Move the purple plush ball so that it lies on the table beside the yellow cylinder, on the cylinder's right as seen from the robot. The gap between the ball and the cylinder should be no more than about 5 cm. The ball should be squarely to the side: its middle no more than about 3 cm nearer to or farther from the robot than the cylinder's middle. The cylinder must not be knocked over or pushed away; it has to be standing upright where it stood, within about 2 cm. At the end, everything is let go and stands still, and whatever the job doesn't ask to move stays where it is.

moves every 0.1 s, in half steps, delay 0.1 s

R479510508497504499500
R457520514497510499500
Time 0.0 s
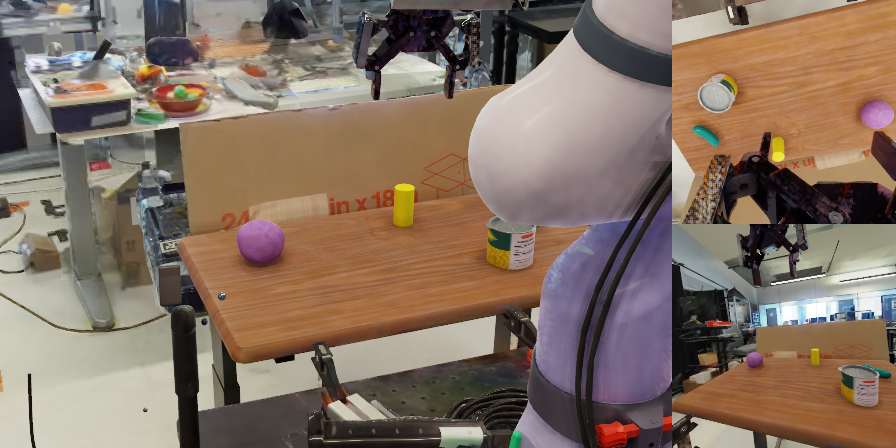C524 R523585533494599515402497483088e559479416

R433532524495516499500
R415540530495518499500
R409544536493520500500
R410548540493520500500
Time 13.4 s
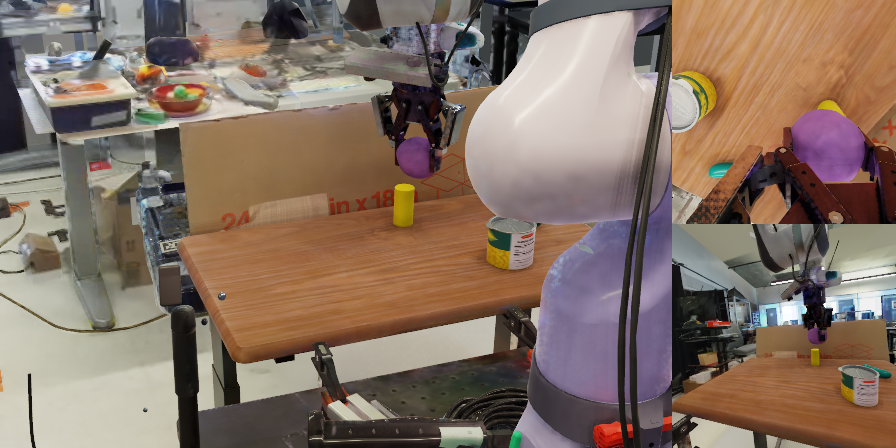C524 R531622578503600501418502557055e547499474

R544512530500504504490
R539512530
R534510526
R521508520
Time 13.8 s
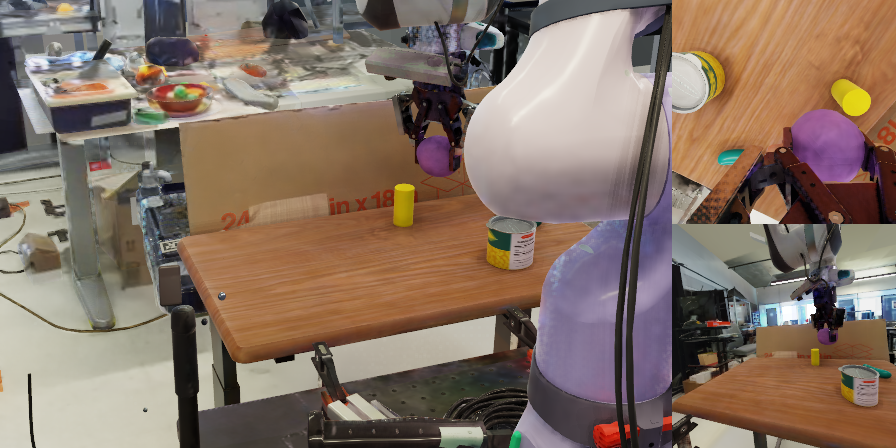C524 R538623581503600501419502559055e548501476

R515510517
R510512513499502505490
R510514513
R510514513
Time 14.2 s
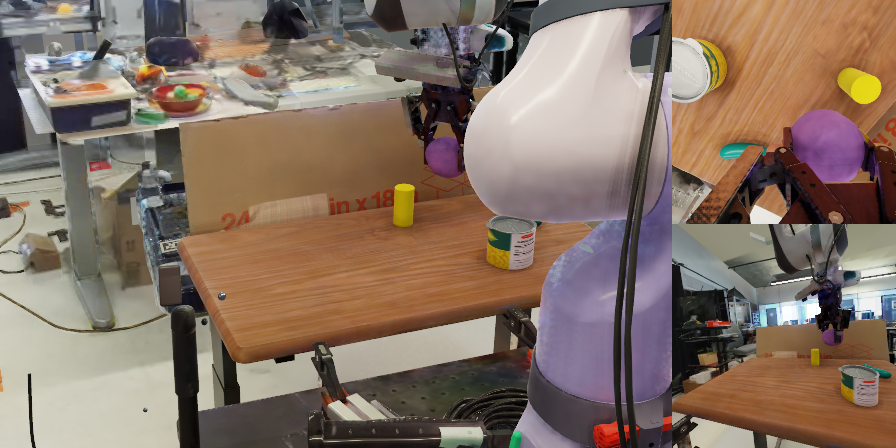C524 R541624583503600500420502560055e549502478

R513516513
R513516513
R509512511
R505508509
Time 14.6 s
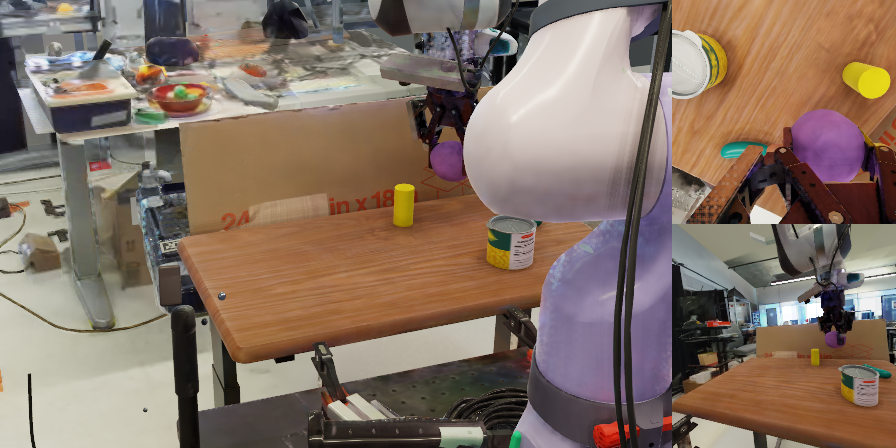C524 R543626584503600500420502560054e550503479

R500504507
R499502505
R499502505
R499502505
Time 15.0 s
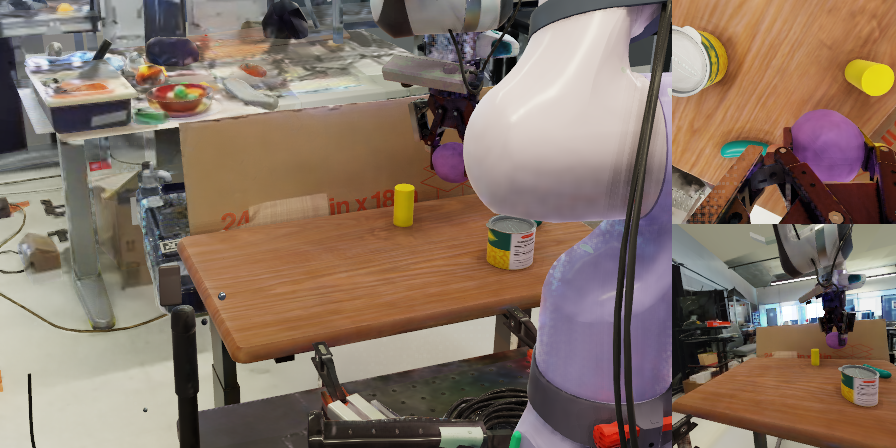C524 R543626584503600500420502560054e550504480

R499502505
R499502505
R498502504
R497502502
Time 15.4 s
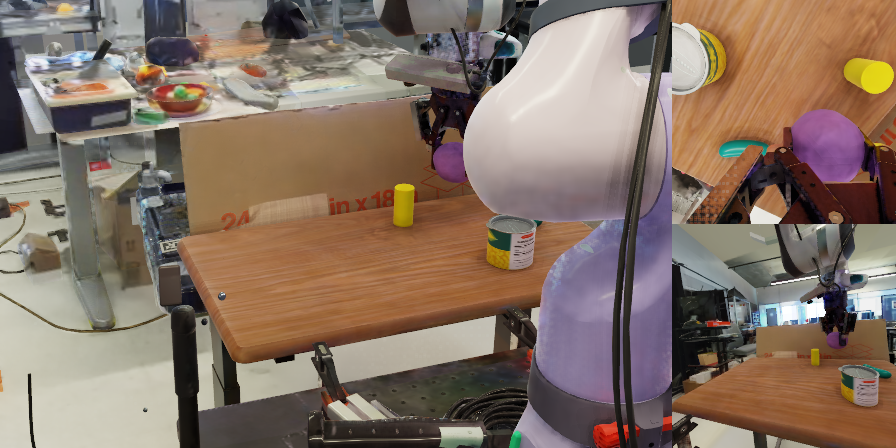C524 R544627585501600500420501560054e550504480

R496500500
hold
hold
hold
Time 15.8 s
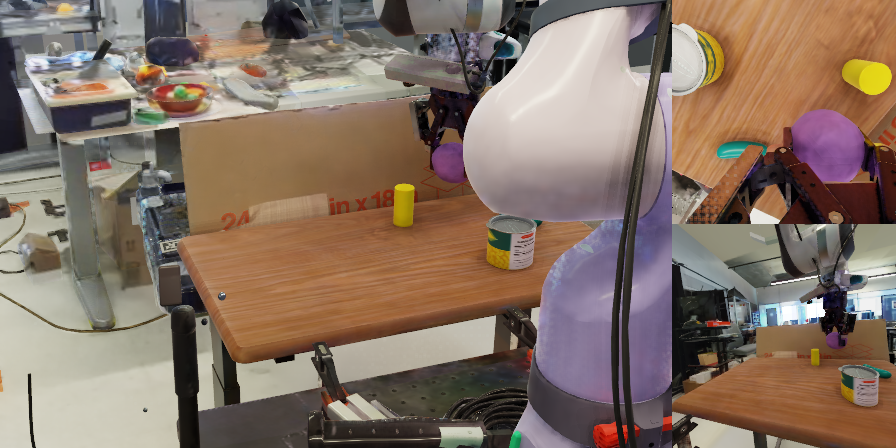C524 R543627585500600500420501560054e550505480

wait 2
R495512508502502499490
R490526515
R490548518
R490562518
R492560514502504499490
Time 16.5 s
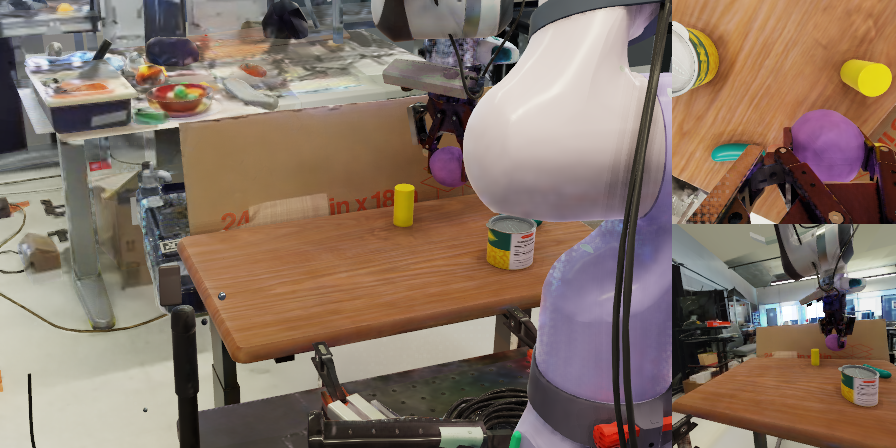C524 R542630586500600500420500560054e550506482

R496554512
R496542509
R496534509
R496526509
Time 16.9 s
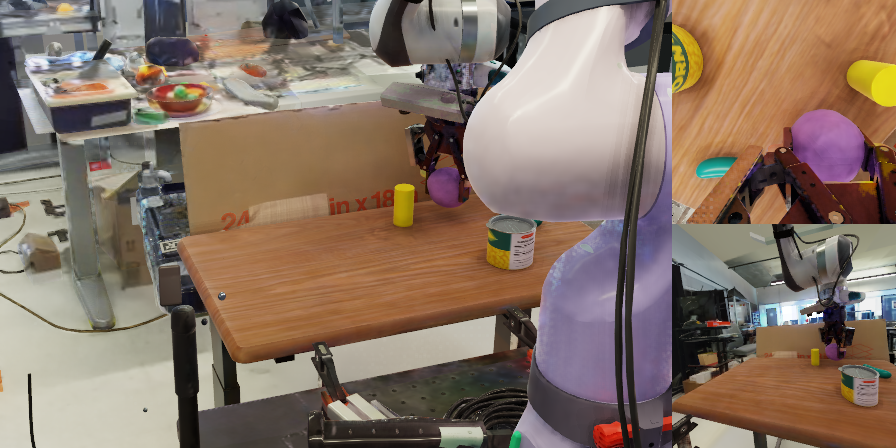C524 R542638586500600500420500560054e550510485

R497524507
R497516507
R497516507
R497518507
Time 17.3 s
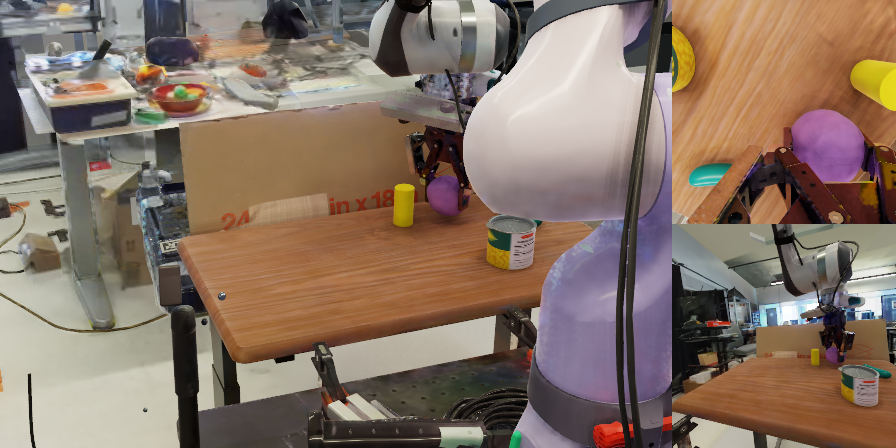C524 R542641587500600500420500560054e550512486

R496520505
R498518504
R498512504
R498508504
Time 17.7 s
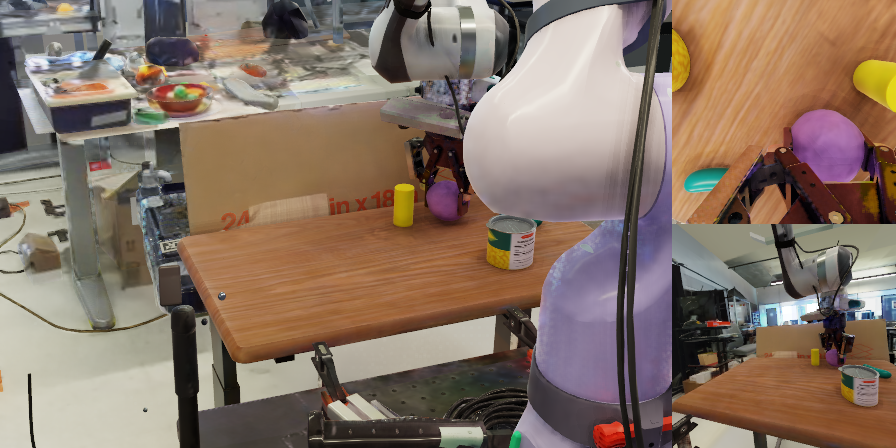C524 R542643587500600500420500560054e549513487

R496504505
R498502504
R498502504
hold
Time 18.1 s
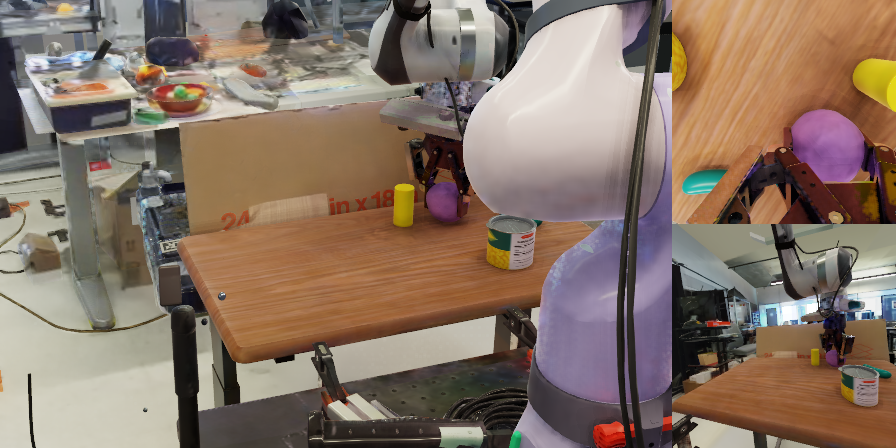C524 R542643587500600500420500560054e549514487

hold
hold
hold
hold
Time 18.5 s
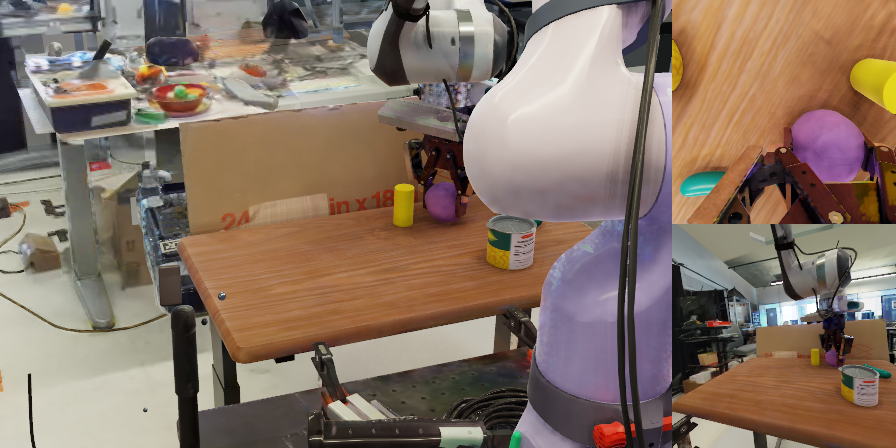C524 R541644587500600501421500561054e549514488

hold
R504500500500500500533
R504500500500500500533
R504500500500500500533
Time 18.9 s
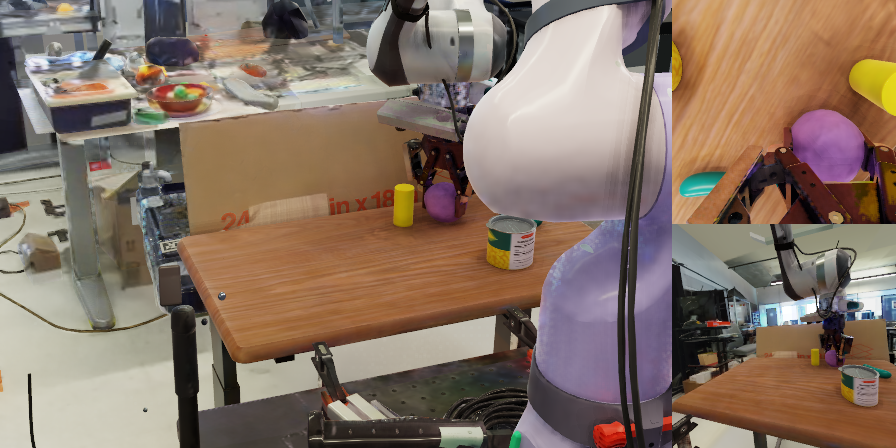C524 R541644587500600501421500561054e549514488

R502500499500500500526
R500500500500500500516
R499500498500500500507
hold
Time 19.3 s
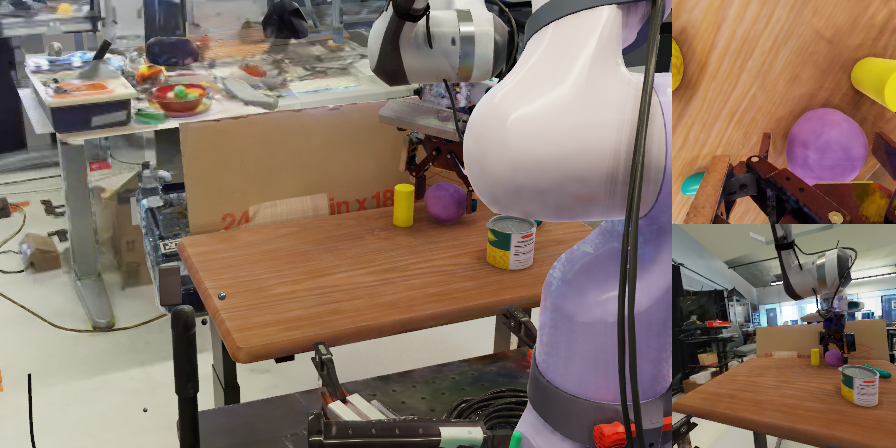C524 R542644587500600501421500561088e549514487

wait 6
R500478500
R500456500
R499418498
R500384496
R500358488
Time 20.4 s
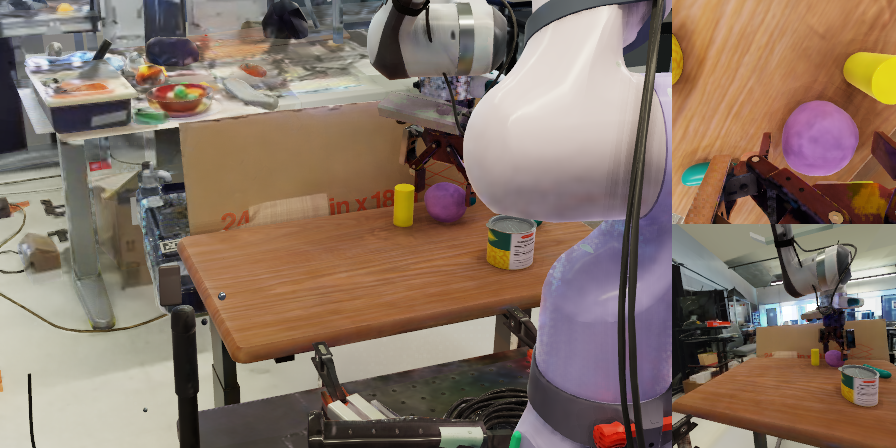C524 R541641589500600502421499561088e549513487

R501348483
R502358480
R503372477
R503416477
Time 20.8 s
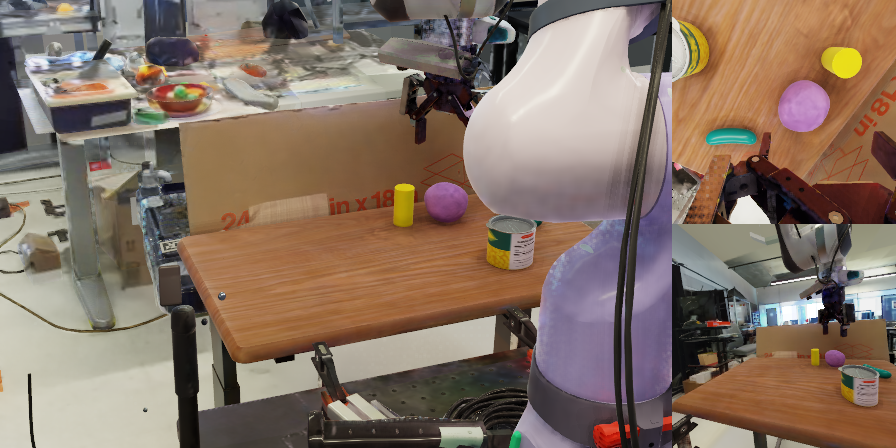C524 R541619590500600503421498561088e550504480

R504452479
R503482482
R504494484495500499500
R504496484
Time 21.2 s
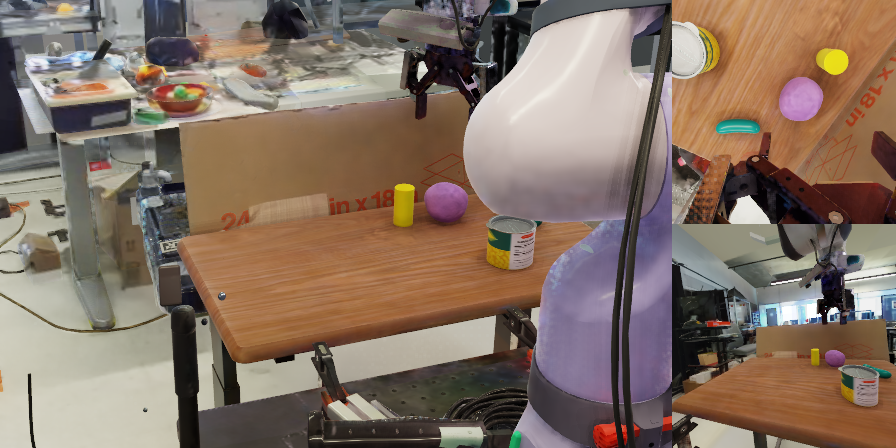C524 R541612589500600503421498561088e550501476

R504496484
R503496486
R504494491
R503492493
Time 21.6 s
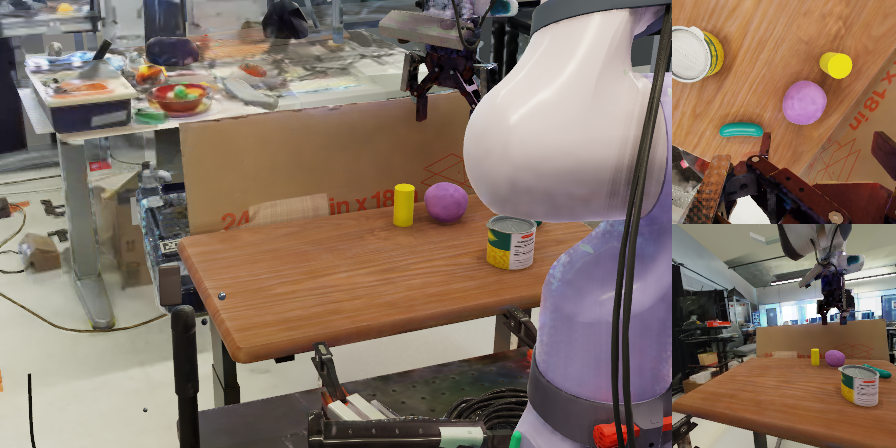C524 R541612588500600501421499561088e550501476

R502492496
R503494498
hold
hold
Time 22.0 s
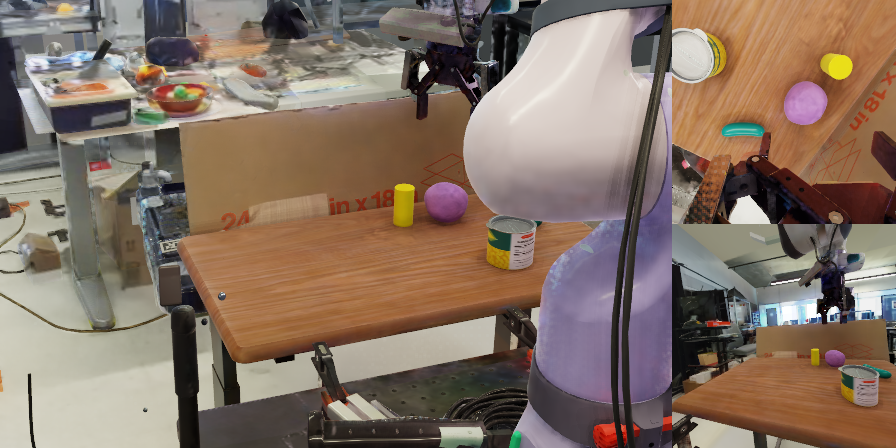C524 R541611587500600501421499561088e550500476

hold
hold
hold
hold
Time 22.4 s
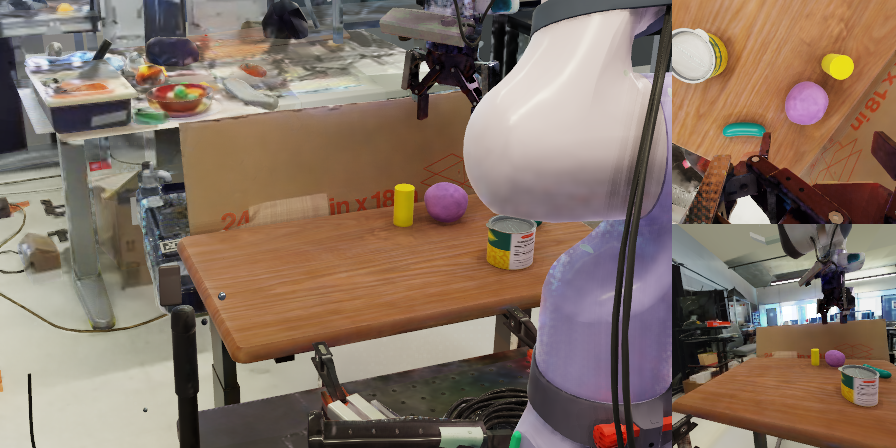C524 R541611587500600501421500561088e550500476

hold
hold
hold
hold
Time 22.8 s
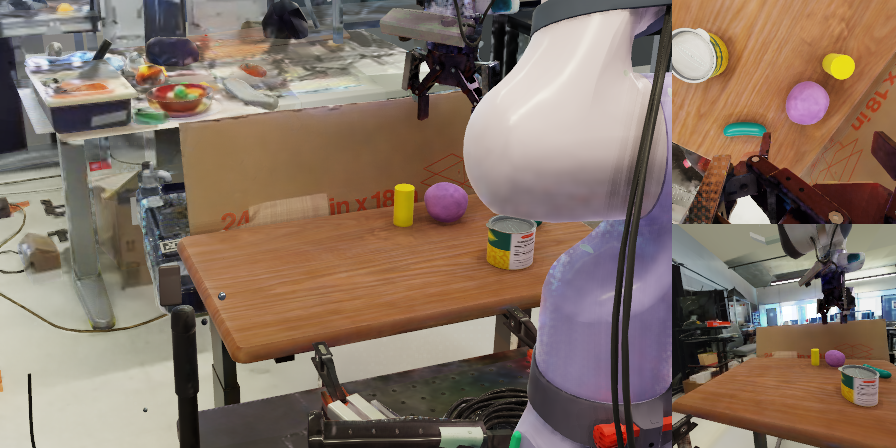C524 R542611587500600501421500561088e550500476

hold
hold
hold
hold
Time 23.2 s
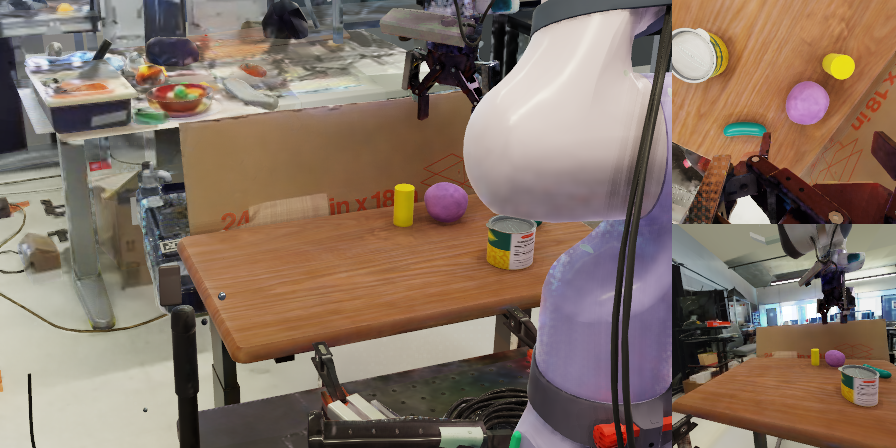C524 R542611587500600501421500561088e550500476

hold
hold
hold
hold
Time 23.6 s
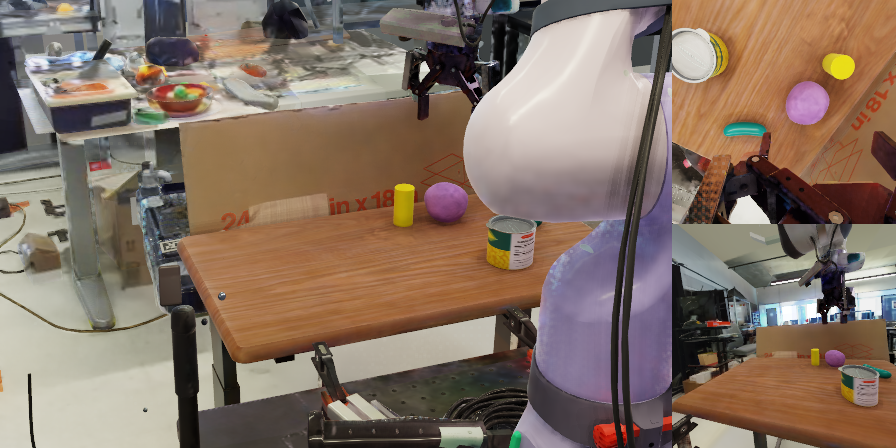C524 R542611587500600501421500561088e550500476

done
